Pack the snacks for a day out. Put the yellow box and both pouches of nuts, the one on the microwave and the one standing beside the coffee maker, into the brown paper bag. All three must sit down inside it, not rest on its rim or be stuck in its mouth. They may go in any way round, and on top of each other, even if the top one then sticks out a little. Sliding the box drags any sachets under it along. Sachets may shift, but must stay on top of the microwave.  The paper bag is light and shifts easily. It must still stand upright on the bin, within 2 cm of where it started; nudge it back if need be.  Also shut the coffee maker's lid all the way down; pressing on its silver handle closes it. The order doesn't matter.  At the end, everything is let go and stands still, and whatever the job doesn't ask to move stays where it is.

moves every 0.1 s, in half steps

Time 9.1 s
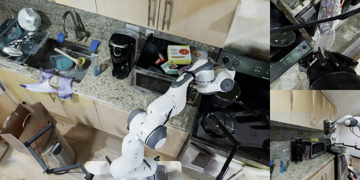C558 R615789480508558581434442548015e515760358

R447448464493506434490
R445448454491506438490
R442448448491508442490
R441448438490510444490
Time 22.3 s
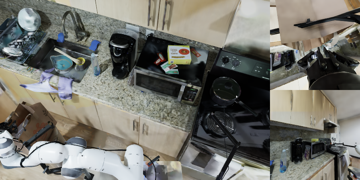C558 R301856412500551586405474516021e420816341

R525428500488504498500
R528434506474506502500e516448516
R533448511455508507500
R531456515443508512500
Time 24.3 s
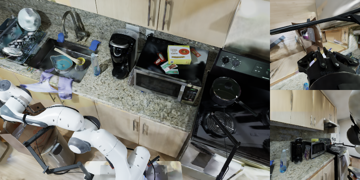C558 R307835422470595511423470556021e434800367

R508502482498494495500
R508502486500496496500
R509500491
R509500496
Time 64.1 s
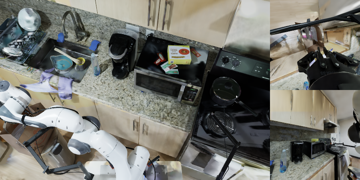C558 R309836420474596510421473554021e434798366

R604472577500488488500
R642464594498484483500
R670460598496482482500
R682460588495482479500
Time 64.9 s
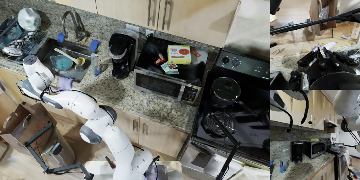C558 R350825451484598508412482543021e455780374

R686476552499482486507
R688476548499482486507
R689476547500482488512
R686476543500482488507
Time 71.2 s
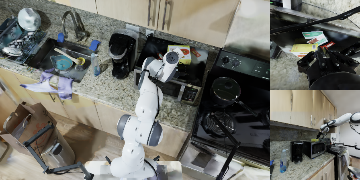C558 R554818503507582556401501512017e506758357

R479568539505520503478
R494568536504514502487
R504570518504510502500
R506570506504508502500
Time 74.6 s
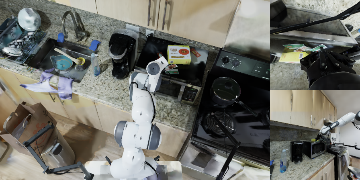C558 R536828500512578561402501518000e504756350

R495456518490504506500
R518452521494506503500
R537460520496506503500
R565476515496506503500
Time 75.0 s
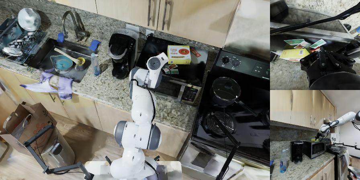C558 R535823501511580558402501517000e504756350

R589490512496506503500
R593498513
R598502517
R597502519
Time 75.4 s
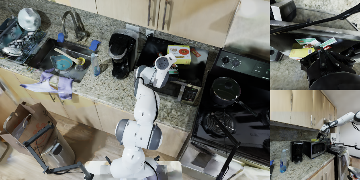C558 R549821500512581558402501520000e506756351

R587502520
R578506524
R568512526
R549528531
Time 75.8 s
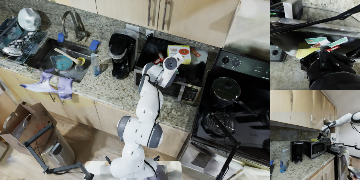C558 R560822500512581557402501520000e507757355

R534540534
R516554525
R507562516
R506560506
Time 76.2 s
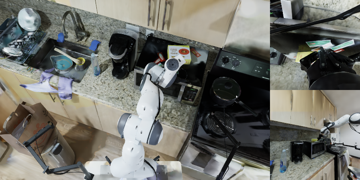C558 R562828501512582556402500520000e507759359

R501570494
R500572491
R500572488
R486572481494500503500
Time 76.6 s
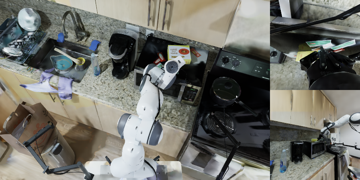C558 R562828502513579560402501520000e507758358

R474572472491500504500
R460572464491500504500
R449572460490498506500
R443572458487500507500
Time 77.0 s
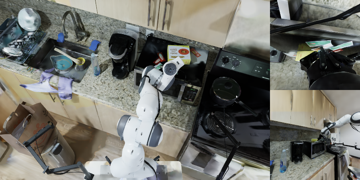C558 R560828500513578562402502519000e506758356

R449572460487502507500
R453572470486502508500
R456572476486502508500
R460572481487502507500
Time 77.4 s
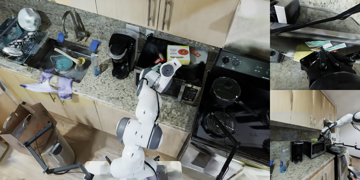C558 R555828498512578562402501518000e506757352

R462572486487504507500
R463572489487504507500
R465572490487504507500
R470572488487504507500
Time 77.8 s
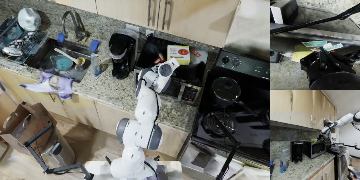C558 R552828499512578562402501518000e506757352

R477572487487504507500
R483572486487504507500
R484572487487504507500
R484572487487504507500
R485572485487504507500
R485572485487504507500
R485572485487504507500
R467572484487504507500
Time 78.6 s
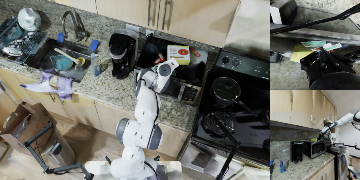C558 R551828499512578562402501518000e506756352

R452572483487504507500
R453570481487504507500
R460566482487504507500
R476540485487504507500
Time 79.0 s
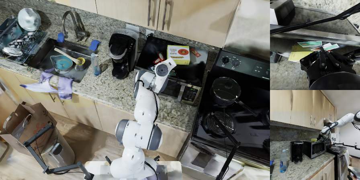C558 R547828499512578562402501518000e505756350

R489512487487504507500
R496472491487504507514
R503432495489504508505
R510412503494504506517
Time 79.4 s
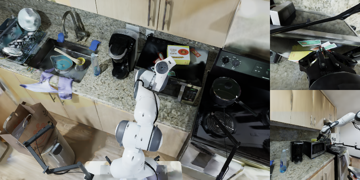C558 R546824497511580559402501517009e505756349

R516402509498504504509
R532426520505502503526
R546450532511498501517
R570480552518492501532
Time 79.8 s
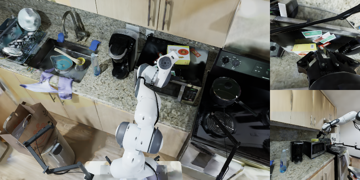C558 R549813498511579561401500517025e506756347

R589496571527486501526
R607504593533484498536
R616508605537484495528
R612510623531488494528
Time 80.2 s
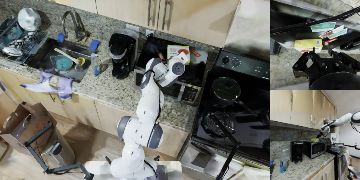C558 R561813506502568573400495507063e507758356

R607508638527492492519
R587508653517494494511
R567510660512496495500
R550508646506496497500
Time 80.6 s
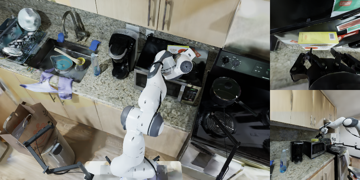C558 R572814519502563578400497505078e509764371

R539506629505498498500
R529502593
R520498563
R511494542503500506500
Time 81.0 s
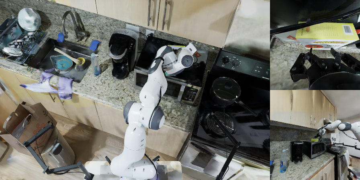C558 R577816532504562578400501504078e512773383

R504492530503500506500
R503492524503500506500
R502496522503500506500
R501498519503500506500
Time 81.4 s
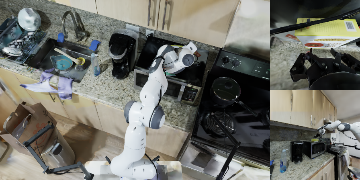C558 R577815534502561579400499503078e513774385

R503500515
R502500508
hold
hold
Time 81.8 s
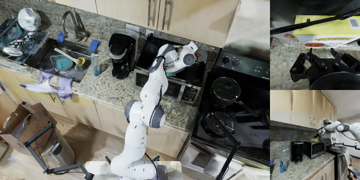C558 R578816536501561579400498504078e513776386

R497498496
R497498496
R497500496
R497500496
R497500496
R497500496
R498500495
R498500495
R498500495
R498500495
R497500496
R497500496
R497500496
R498500495
R500502496
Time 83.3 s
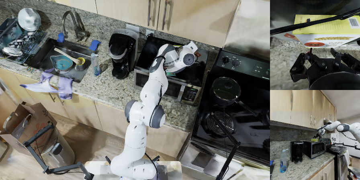C558 R577815536501561580400497504078e513775386

R499502497
hold
hold
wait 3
R500514496
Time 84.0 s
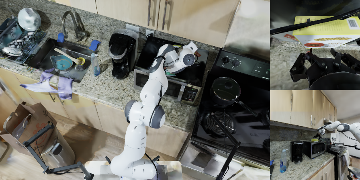C558 R577816535501561579400497504078e513775386

R500530491500500496500
R497550485
R497562480
R495576477
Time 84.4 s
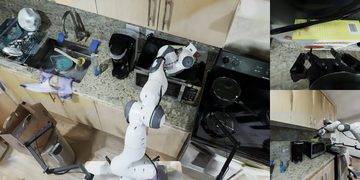C558 R577818535502559580400498503078e513774385

R493590471
R495590472493500501500
R499590472488500500500
R523590462487494499500
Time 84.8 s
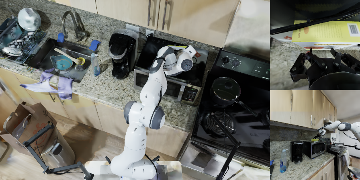C558 R576818534503556583400499504078e513773383

R545590452487488499500
R568590435486482501500
R586590417484478500500
R584590423484482500500
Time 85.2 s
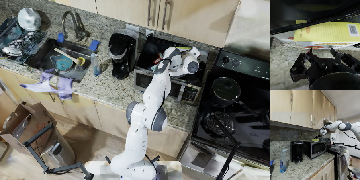C558 R580817529497556583400498497078e515772381

R500500500500500500500
R500500500
R493502508
R496504507
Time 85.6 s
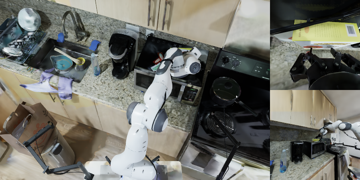C558 R580817528494556583400498494078e516771381

R505504503
R508504502
R508504502
R508502502
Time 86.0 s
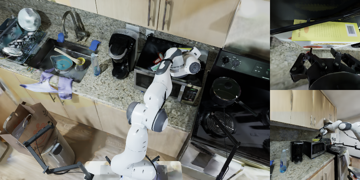C558 R580817529495556583400498495078e516771381

R506502501
R504502500
R504502500
R504502500
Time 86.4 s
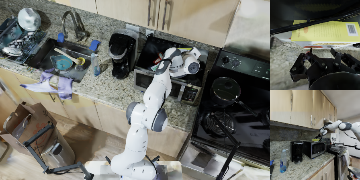C558 R580817529497555583400498497078e515772381

R503502499
R503502499
R503524495494502499500
R503544490489504499500
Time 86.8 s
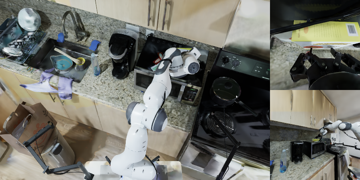C558 R580817529497555583400498498078e515771381

R505562487485506499500
R505580482482508499500
R505580482482506499500
R506580481484504500500
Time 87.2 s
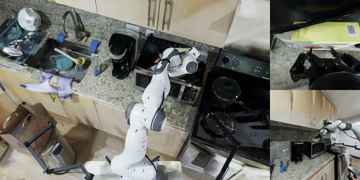C558 R581818529500557582400499501078e514771381

R526580473484498500500
R546578466484494500500
R567578452484486500500
R587578438484480500500
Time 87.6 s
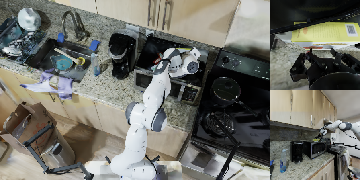C558 R583818527499558582400499500078e515771381

R599578424484476500500
R600578418485474499500
R500500500500500500500
R500500500
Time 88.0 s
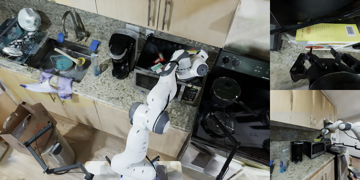C558 R590818522496559581400498496078e518771379

R490502510
R489502508
R494502503
R496502503
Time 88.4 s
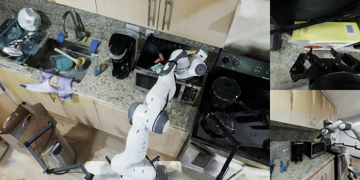C558 R589818522497559581400499497078e518771379

R496502503
R496502503
R496502503
R496502503
R496502503
R496502503
R498516499496500500500
R501534494493500501500
R503550490491502500500
R505566487488502500500
R505568487487502499500
R505570487487502499500
R509568471487498499500
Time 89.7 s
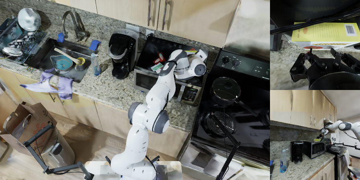C558 R589818522498559581400499498078e518771379

R513566455487496499500
R520566431484490500500
R525566409484482500500
R528566390480476498500
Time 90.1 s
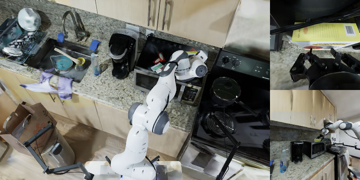C558 R590818519496559580400499496078e518770377

R531562378476472498500
R528564374474472497500
R525566375472470496500
R520570376472470496500
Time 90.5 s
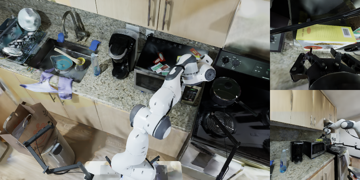C558 R593818506487563576401498485078e519767371

R516572379472470496500
R514572400477478496500
R511568406477480496500
R508568411478480495500
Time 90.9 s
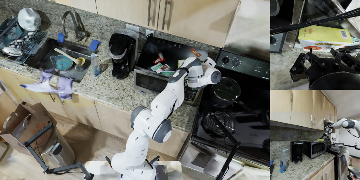C558 R594818498482567572403499477078e520765368

R507568413478480495500
R507566417478482495500
R508566420479484497500
R507566424480486498500
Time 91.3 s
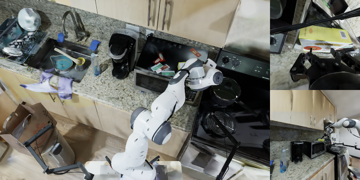C558 R593819492480569570404499474078e520763365

R508568427482488499500
R509568430483490498500
R509566430483490498500
R509566430483490498500
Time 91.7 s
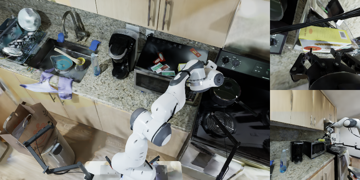C558 R594819490480569569404499473078e519763364

R510566437483490498500
R508566443483490498500
R508564448483490498500
R509564450483490498500
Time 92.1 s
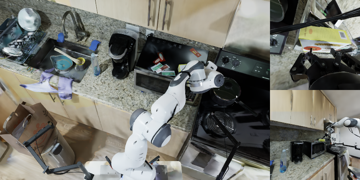C558 R593819488480570569404499473078e519762362

R500500500500500500500
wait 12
R497518494497500501500
R493534487495500502500
R491542484493500501500
R490550481490500501500
R490550469490498501500
R491548458490498501500
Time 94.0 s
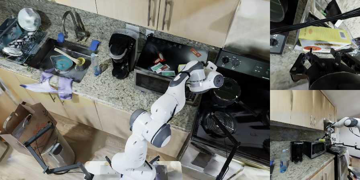C558 R593819488481569569404500473078e518762361

R493550439490498501500
R496550420490498501500
R497550418490496501500
R499550422489496499500
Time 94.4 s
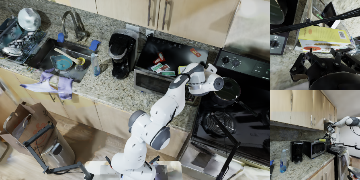C558 R592819483480569570403498475078e517760358

R501548436489496499500
R503548449490494497500
R508524465489494496500
R512500479489494496500
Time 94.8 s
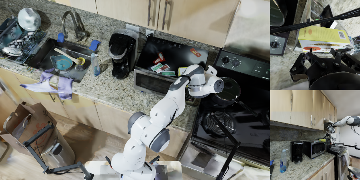C558 R592818481480569570403498475078e517759356

R511474488490496497500
R514450496491498500500
R512444495496506507500
R511442492501512510500
